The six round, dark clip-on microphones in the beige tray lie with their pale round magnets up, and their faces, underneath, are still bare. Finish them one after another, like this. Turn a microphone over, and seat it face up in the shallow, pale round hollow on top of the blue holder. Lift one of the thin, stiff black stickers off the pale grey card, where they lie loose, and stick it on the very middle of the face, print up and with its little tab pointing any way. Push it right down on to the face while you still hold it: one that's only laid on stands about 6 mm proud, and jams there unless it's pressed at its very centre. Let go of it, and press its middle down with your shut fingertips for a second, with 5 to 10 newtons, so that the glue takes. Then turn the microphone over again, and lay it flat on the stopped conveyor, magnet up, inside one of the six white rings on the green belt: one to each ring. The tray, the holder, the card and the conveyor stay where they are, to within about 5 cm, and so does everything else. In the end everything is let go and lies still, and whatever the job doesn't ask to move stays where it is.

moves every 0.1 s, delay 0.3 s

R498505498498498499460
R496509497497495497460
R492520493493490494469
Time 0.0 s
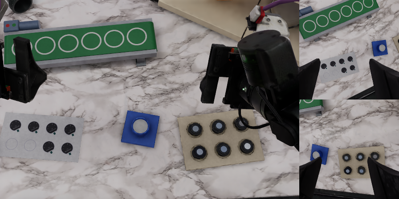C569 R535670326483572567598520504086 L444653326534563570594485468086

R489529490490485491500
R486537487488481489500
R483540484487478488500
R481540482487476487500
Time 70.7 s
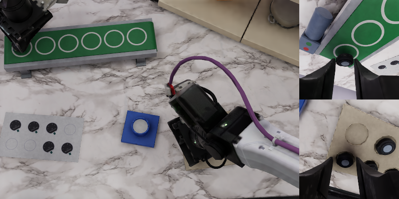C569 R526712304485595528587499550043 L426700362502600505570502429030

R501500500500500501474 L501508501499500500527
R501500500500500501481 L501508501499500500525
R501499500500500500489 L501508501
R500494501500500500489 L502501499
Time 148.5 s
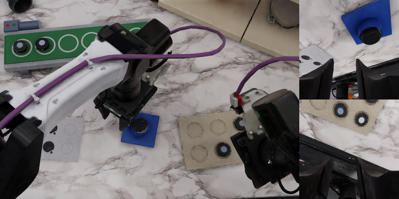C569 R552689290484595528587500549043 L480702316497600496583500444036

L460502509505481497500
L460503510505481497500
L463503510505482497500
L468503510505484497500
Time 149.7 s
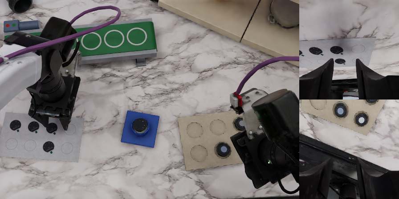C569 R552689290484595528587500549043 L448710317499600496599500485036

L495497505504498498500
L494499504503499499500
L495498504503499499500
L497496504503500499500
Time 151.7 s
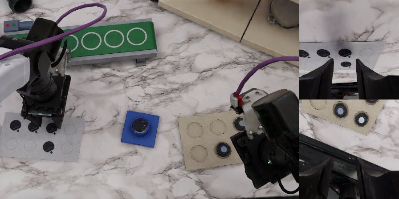C569 R552689290484595528587500549043 L444711318500600499600500491036

L500508501
L500507500
L500506500
L500506499
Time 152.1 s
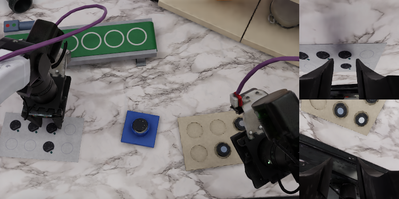C569 R552689290484595528587500549043 L444712319500600500600500490036

L500506499
L500506499
L500505499
L500504499
hold
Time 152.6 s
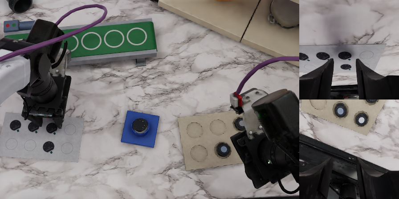C569 R552689290484595528587500549043 L444713319500600501600500490036

hold
hold
hold
L500503499
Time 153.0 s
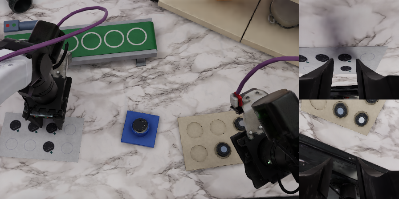C569 R552689290484595528587500549043 L444714319500600499600500490036

L500507499
L500507499
L500508499
L500508500
L501510501
L500513501
L500513501
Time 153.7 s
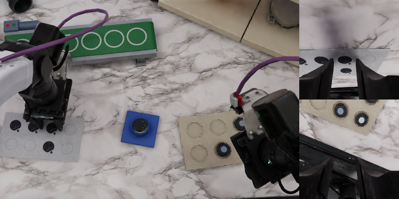C569 R552689290484595528587500549043 L444716318500600499600500490036

L500513501
L500513501
L500513501
L500513501
L500513501
L500513501
L500513501
L500513501
L500513501
L500513501
L500513501
L500513501
L500513501
L500510501500500500479
L500507501500500500479
L500506501500500500484
L500504500500500500493
L500500500500500500493
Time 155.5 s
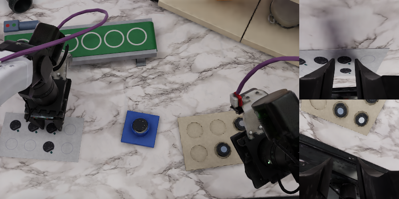C569 R552689290484595528587500549043 L444716318501600499600499490028

L499496501500500501493
L501488500500502501490
L502480501500503501490
L512464502501508500490
L522449502501512500490
L533447502502514500490
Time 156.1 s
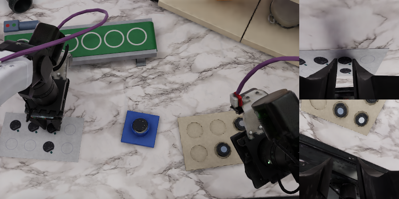C569 R552689290484595528587500549043 L444716318501600498600499490023

L540451498502515500490
L539459494501513500490
L539469492500511501490
L541476493500510501490
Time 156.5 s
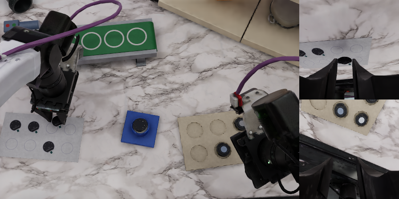C569 R552689290484595528587500549043 L451706320501600499598499481023

L543483494499509501490
L545489494499509501490
L545492494499508501490
L545492495500508501490
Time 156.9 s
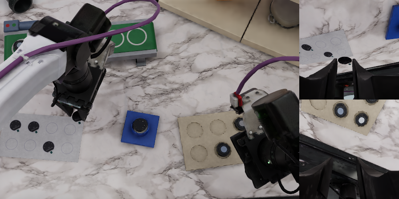C569 R552689290484595528587500549043 L464698319502600501594499466023

L544492496500508501490
L540493496500507501490
L533494496500505501490
L525494496500503501490
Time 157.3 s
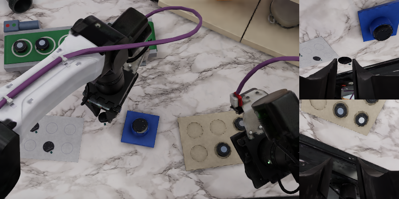C569 R552689290484595528587500549043 L478698319501600500589499455023

L520493497500502501490
L517493497500502501490
L515494497
L514495497500501501490
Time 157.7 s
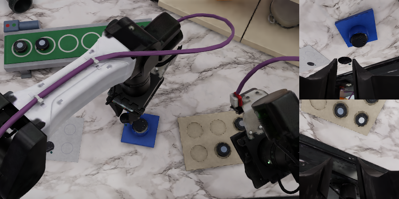C569 R552689290484595528587500549043 L489698318501600499585499448023

L512495497
L511496498
L510497497
L510497498
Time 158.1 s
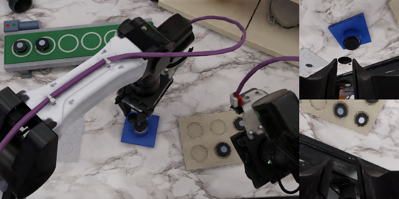C569 R552689290484595528587500549043 L493699318500600499584499446023

L509496498
L507495499
L505494499
L505493499
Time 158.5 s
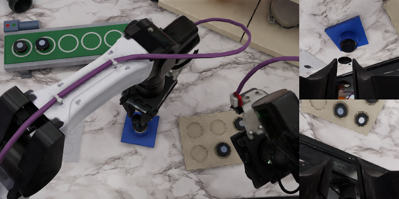C569 R552689290484595528587500549043 L495700318500600498584499445023

L505493499
L505493499
L504494499
L502497498
hold
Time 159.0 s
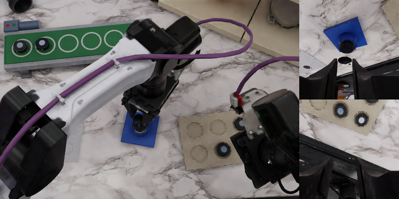C569 R552689290484595528587500549043 L496699318500600498584499446023

hold
hold
hold
hold
